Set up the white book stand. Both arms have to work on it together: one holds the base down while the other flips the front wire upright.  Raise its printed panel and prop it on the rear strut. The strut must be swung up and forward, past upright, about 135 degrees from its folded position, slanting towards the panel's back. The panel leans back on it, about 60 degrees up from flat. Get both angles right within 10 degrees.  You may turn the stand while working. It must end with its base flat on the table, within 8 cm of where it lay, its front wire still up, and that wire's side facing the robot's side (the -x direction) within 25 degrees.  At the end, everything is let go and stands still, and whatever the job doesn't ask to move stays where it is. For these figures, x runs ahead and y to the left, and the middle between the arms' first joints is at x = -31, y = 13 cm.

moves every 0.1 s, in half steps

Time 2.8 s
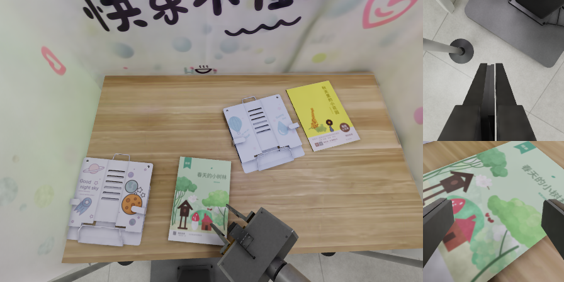C570 R513642254442562553563492577051e593632153 L410707173528595515557496418000e360596098

R428488497498482496500e440506545 L618468539515480487500
R426486495496482498500e436504543 L609462557519470483500
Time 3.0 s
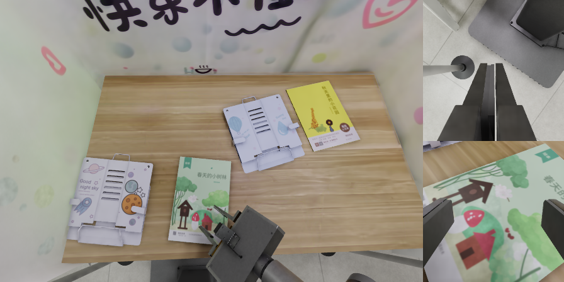C570 R506642252440564548557493582051e588633158 L422704178531592524562499422000e372598093

R424486495496482498500 L593446562523468483500
R426488497498482496500 L587432560527468483500
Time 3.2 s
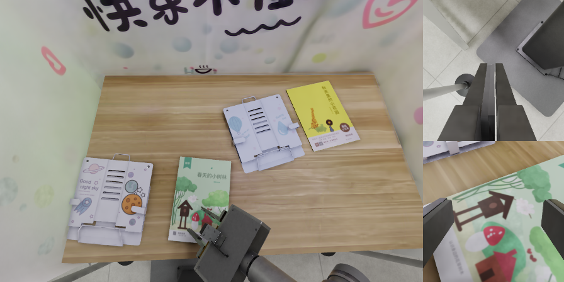C570 R499642251438566542551494585051e583633163 L431697186532587537571503430000e382597089

R426488495498480496500 L578420554529474487500
R424486495498480498500 L574414549526480491500
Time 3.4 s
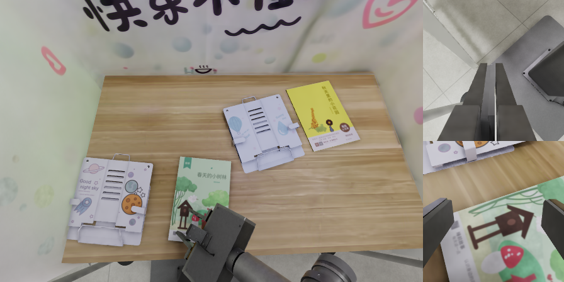C570 R491642250436568537545494589051e578633168 L438689192531581549578508437000e387595086

R424486495498482498500 L567418557524488497500e528502495
R426488493496482496500 L561420569524492501500
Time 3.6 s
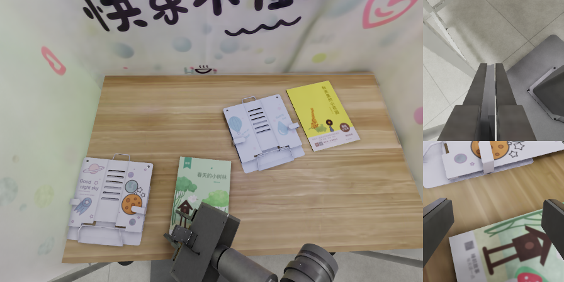C570 R484642249435570531539496592051e573632173 L444680198529577557580513441000e390595086

R426488493496480496500e465490570 L545422568530502503500
R424486495498480496500e473488575 L533422564536510506500
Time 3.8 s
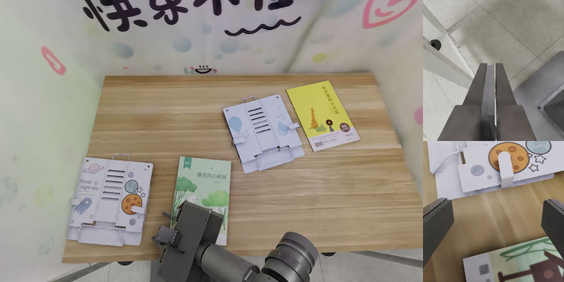C570 R477642247435572525532497595051e570631179 L448672206529569566578522442000e393595086

R428490497498480496500 L516428549542520510500e509486488
R426488495498480498500 L504430538545528512500
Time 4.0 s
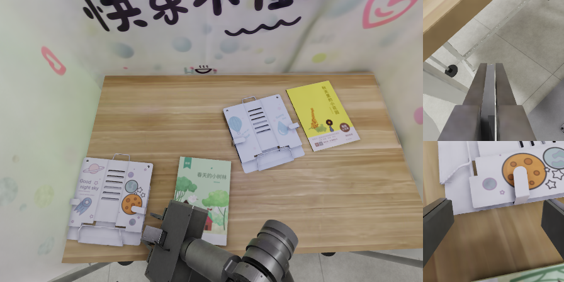C570 R470642247434573519525498597051e566629185 L450663212533558574572535441000e394594085

R430488495498482498500 L493436532545530516500
R432488493498484496500e473476569 L491438532545530518500
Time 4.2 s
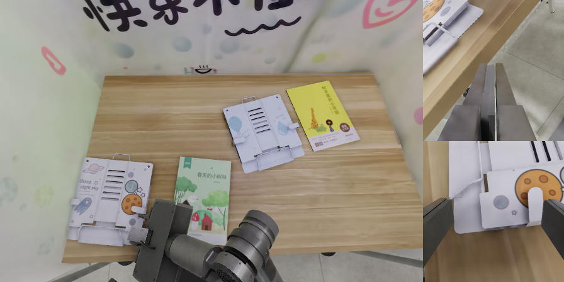C570 R463642245434574513519500598051e562627190 L449656215539547579562550440000e393593084

R440488493498486496500e483478571 L478454533539520528500
R452490502500486496500 L468466537532510534500
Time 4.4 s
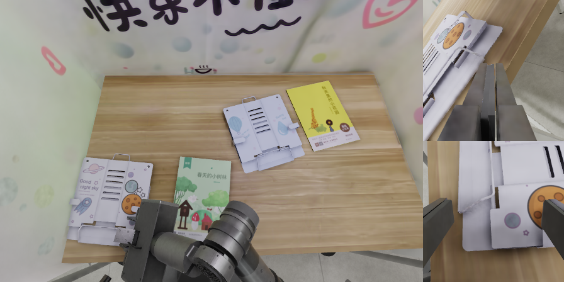C570 R458642245435576509514501599051e560625197 L447651219540540583551565444000e397591083

R460488500500490498500 L460482540526498541500
R466488498500492500500 L450494542522490551500
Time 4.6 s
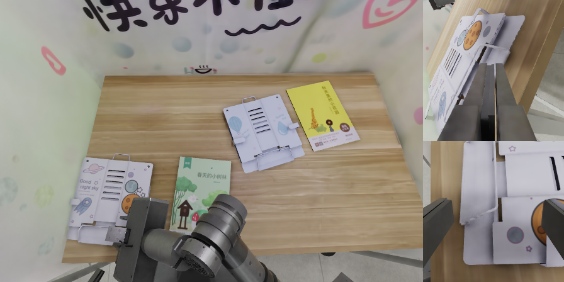C570 R454642244436576506511501599051e558623200 L442649223533538587537579451000e410589083

R476490497500494500500e504488542 L444500543520482551500
R484492499e514490547 L444502545520480551500
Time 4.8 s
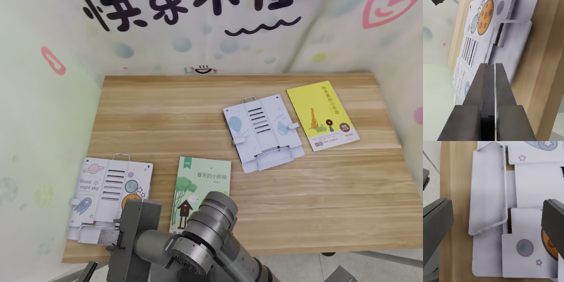C570 R451641243435576504509503600051e558622203 L436649227521536591522589460000e426586085

R496494508 L446504542516478545500e561504525
R496492504 L460502536516484545500
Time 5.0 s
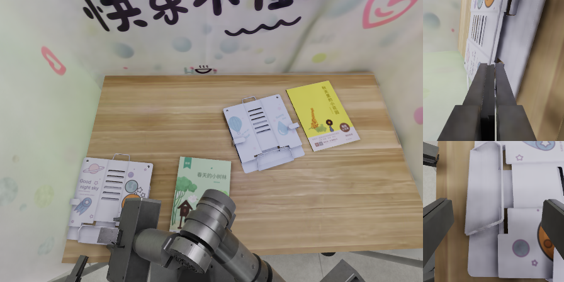C570 R451641244436577504509502600051e559621205 L431649229512534593513593465000e432586087

R496492502 L471504531512488539500
R496492502e517494529 L481508527510490535500e503522516
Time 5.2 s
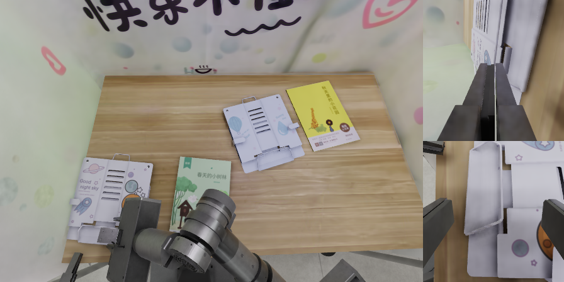C570 R451641243436576504509502600051e559621206 L428649231506531595505595468000e432587088

R496494502e517494529 L495508520507494522500e503518512
R502496508 L505506514503496512500e502512508
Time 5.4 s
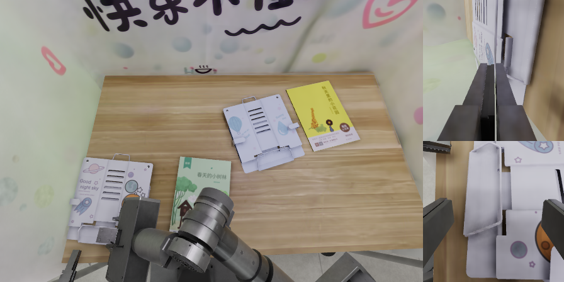C570 R451641244436577505508501600051e561621209 L427650232502530595499595470000e432588089

R498494500 L508500508
R498496498 L506496504
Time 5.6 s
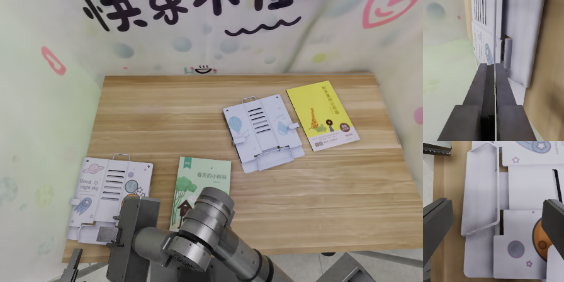C570 R451640244436577505509501600051e561621209 L427651232501530595498595470000e432589089

L504498502
L504498502
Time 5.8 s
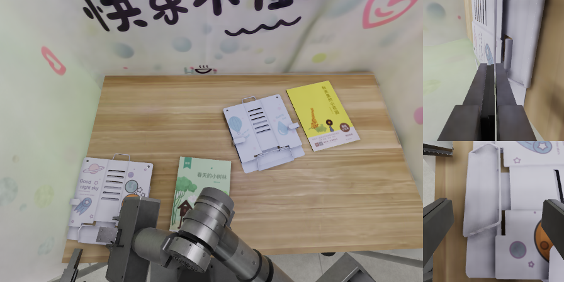C570 R451640244436576505509501600051e561621209 L427651233501530595498595470000e432589089

L504498502
L504498502
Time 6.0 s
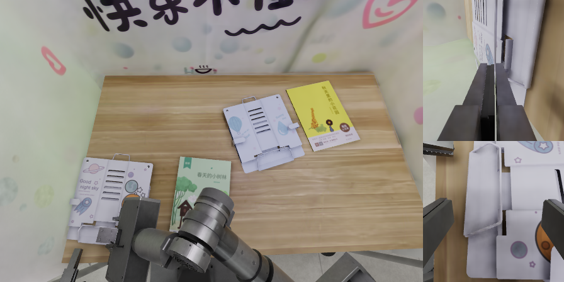C570 R451640244436576505509501600051e561621209 L427650233501530596498596470000e432589089

hold
hold
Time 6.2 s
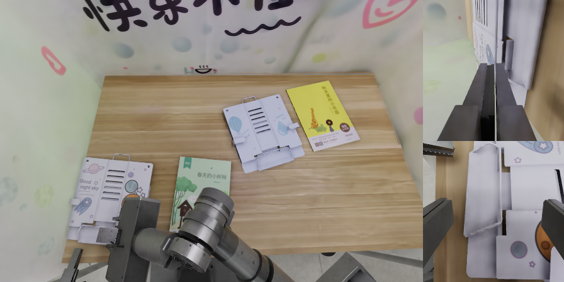C570 R451640244436576505509501600051e561621209 L427650233501529596499596471000e432589089

hold
R492506502500498500495 L500500500500500500506
R486512501500498500495
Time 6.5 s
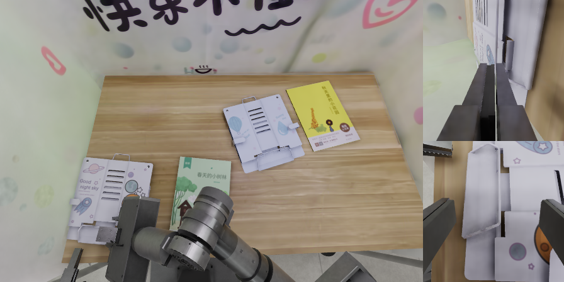C570 R450641244436576504508501600048e561621209 L428650233501529596499596471000e432589089

R476526503500500500492
R464536504500500500492e497492516 L498500502
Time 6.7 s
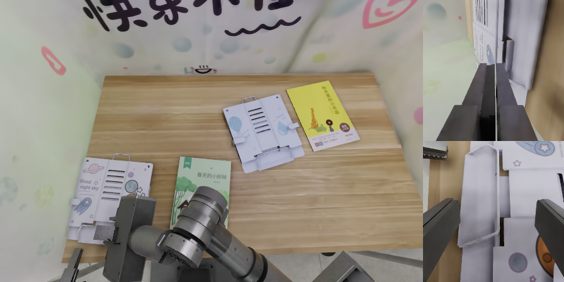C570 R447644245435576504509502600042e560620210 L428650233501529596499596471000e432589089

R460540504500498500492e495490520 L500502502
R461540510502498500492 L500502502
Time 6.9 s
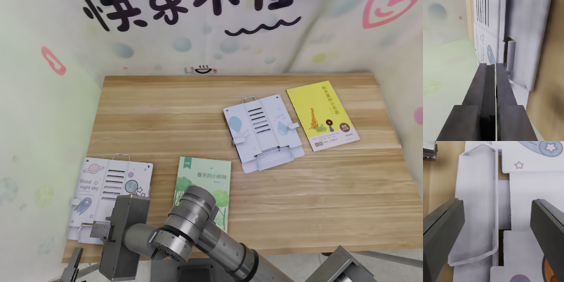C570 R443648246435576505508501600037e559619211 L428650233501529596499596471000e432589089

R466536502500500500492 L498502500
R472530501500500500492
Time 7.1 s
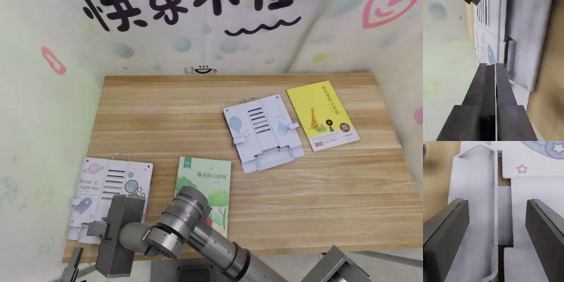C570 R440652246435576504508501600031e558618211 L427650233501529596499596471000e432589089

R478524499500500500492e497490518 L498502502
R484520499500500500492e501490522
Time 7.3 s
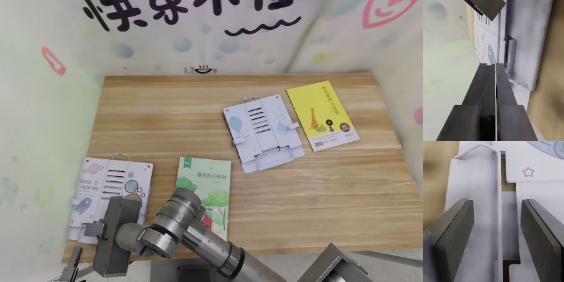C570 R437654246435575504508501600026e557618212 L427650233501529596499596471000e432589090

R492514506502498498492 L498502502
R494510502500500498492
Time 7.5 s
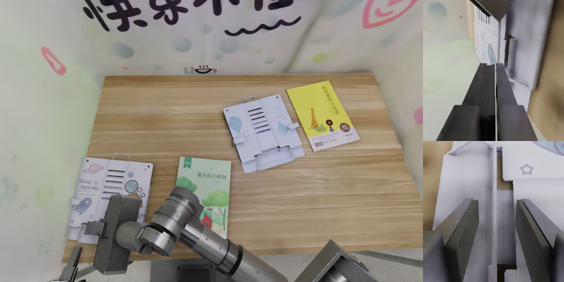C570 R437656246435576505508501600020e557617213 L427650234501529596499596471000e432590090

R496504500500500500492 L498502500498500500500
R498500498500500500492e507494518 L498502500
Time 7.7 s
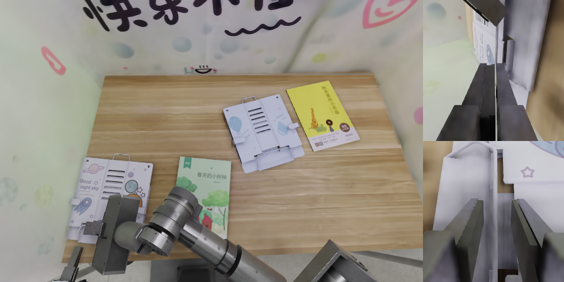C570 R436656246435576504508501600014e557617214 L427651234501530596499596470000e432590090

R500500500500500500493e511494523 L498502502
R502502504502498500494
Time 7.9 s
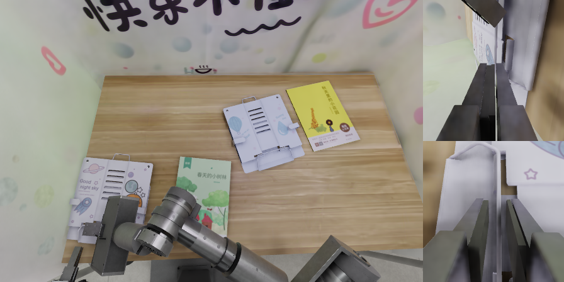C570 R436656246435576504508501600008e558616216 L427651234501530595499596470000e432590090

R506502498500498500495 L498502502
R512500493500498500495
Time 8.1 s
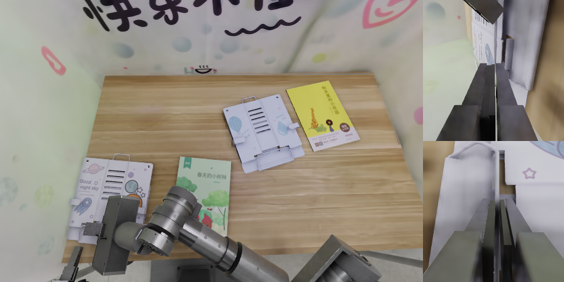C570 R436655246435576504507500600002e558616216 L427651234501530595499595470000e432590090

R519500487 L498502502
R525502485500496500500e530506511 L498502502
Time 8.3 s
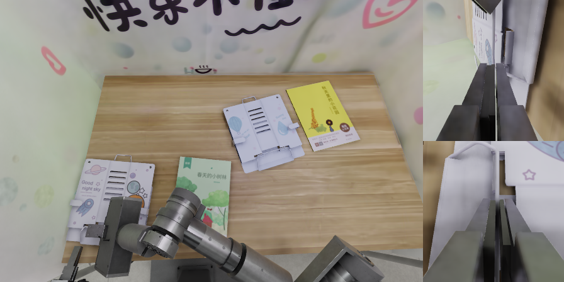C570 R438655245434575504506500600002e561617216 L427651234501530595499595470000e432590090

R529502483e532506511 L498502502
R531502485500496498506 L498504500498502500500
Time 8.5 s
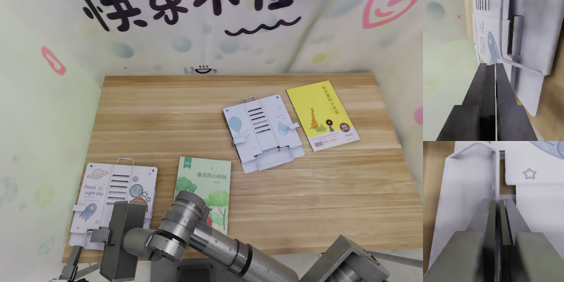C570 R441655243435576503505500600002e564618217 L426651234501530595499595470000e432590090

R529502485500494500500 L498510500
R527502485 L498514502496502500500
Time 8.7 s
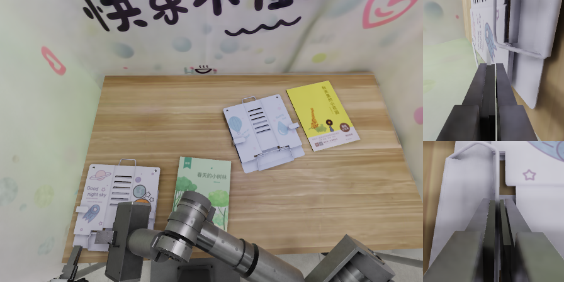C570 R444655242435576502503500600002e566619217 L426652234502531595499595469000e432591090

R523504489 L500518502
R514502491500498500500 L498520502496502500500
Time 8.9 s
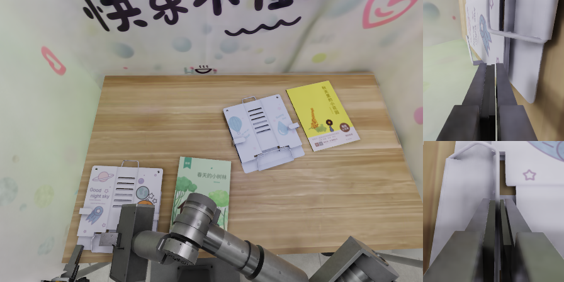C570 R446655241435576502502500600002e568620216 L426654234502532595499595468000e432592091

R506500494 L500520500
L500514500
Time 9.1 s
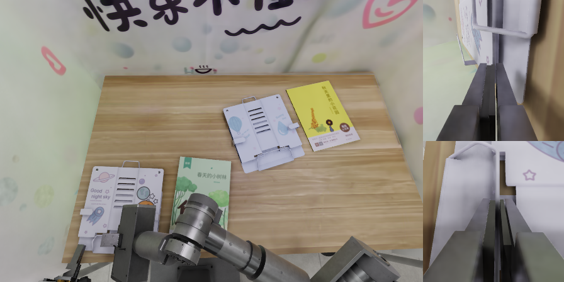C570 R447655241435576502502500600002e569620216 L426656234503533594498594467000e431592091

L500512498
L498510498
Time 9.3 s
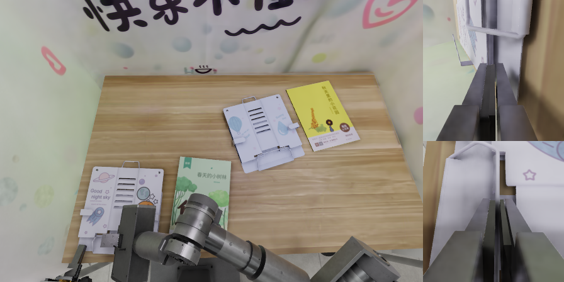C570 R447655240435576501502500600002e569620216 L426657234503533594498594467000e431593091

L500508500
L500506500
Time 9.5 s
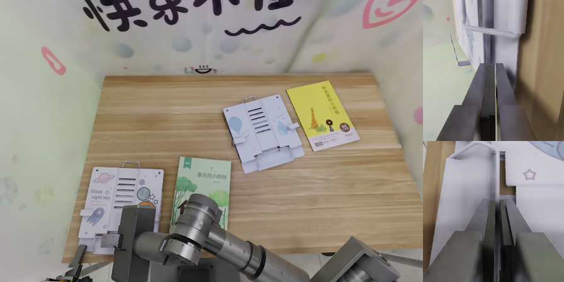C570 R447655240435576501502500600002e569620216 L426658234503533594498594467000e430593091

hold
hold
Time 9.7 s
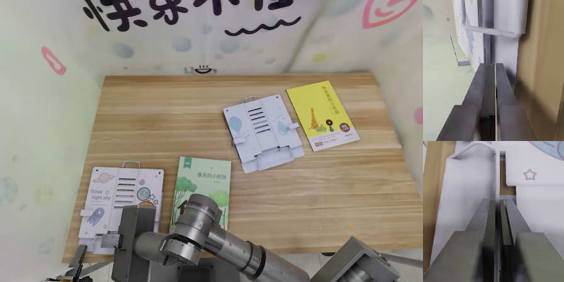C570 R447655240435576501502500600002e569620216 L426658234503533594498594467000e430593091

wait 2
L500504500
L500508500
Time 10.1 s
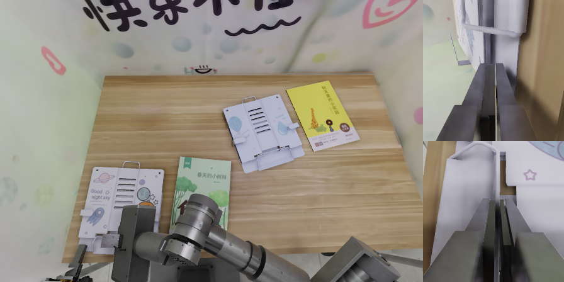C570 R447655240435576501502500600002e569620216 L426658234503532595498595468000e430593092

L500508500
L500508500
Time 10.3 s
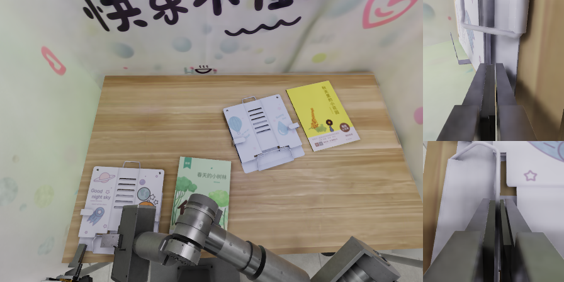C570 R446655240434575501502500600002e569620216 L426658234503532595498595468000e430594092

L500506498
L500504498
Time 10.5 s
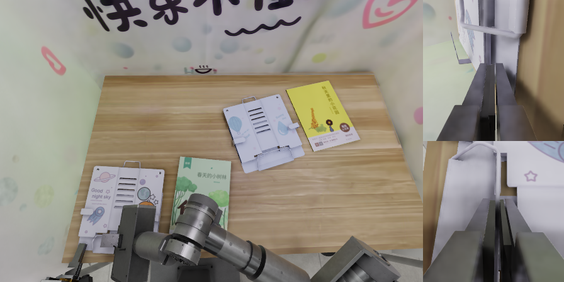C570 R446655240434575501502500600002e569620216 L426658235503532595499595468000e430594092

L500504498
L500504498
L500504498
L500504498
L500504498
L500504498
R500494498500502498500 L500504498
R500488498498504498500 L502504498
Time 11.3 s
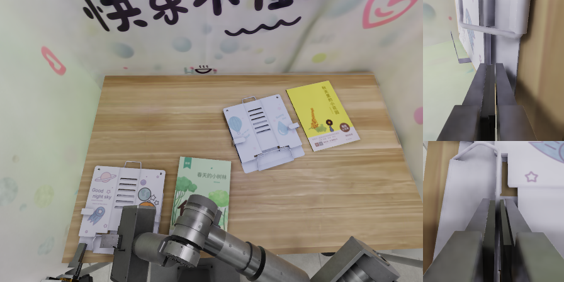C570 R447655240435576502503500600002e568620216 L426658235503531595498595469000e430594092

R498480492 L500504498
R499476486 L500504498
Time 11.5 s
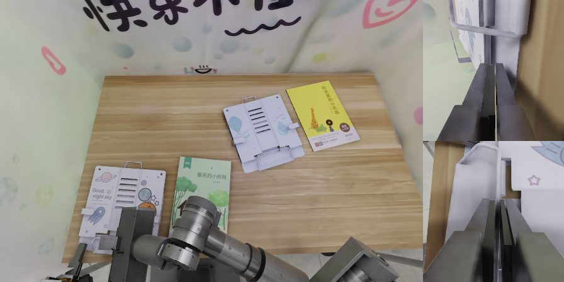C570 R447653239435576502504501600002e568620216 L426658235503531595498595469000e430594092

R499476480 L500504498
R499480478 L500504498
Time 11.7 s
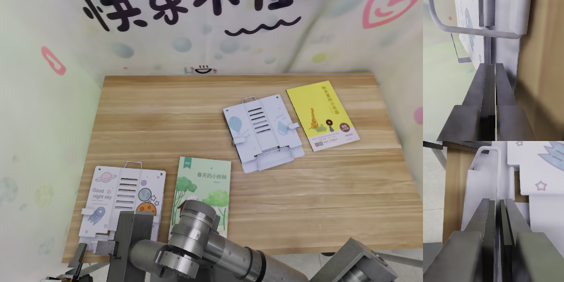C570 R447651236435576501504501600002e567620216 L426658235503531595498595469000e430594092

R499486474 L500504498
R499490472 L500504498
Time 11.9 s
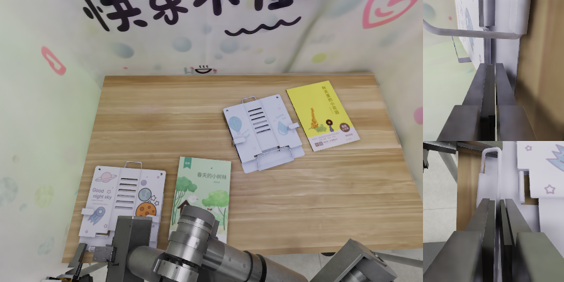C570 R447649234435576502503501600002e567620216 L426658235503531595498595469000e430594092

R497492472 L500504498
R497496470 L500504498
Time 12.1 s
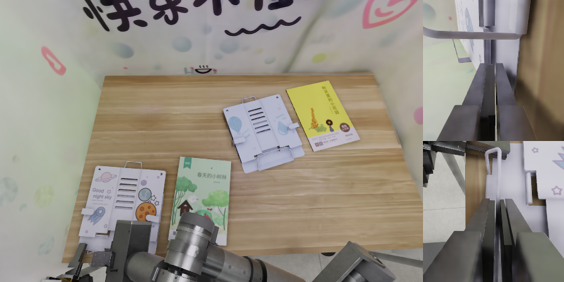C570 R447649232435576502504500600002e567621215 L426658235503531595498595469000e430594092

R499502470 L500504498
R497506468
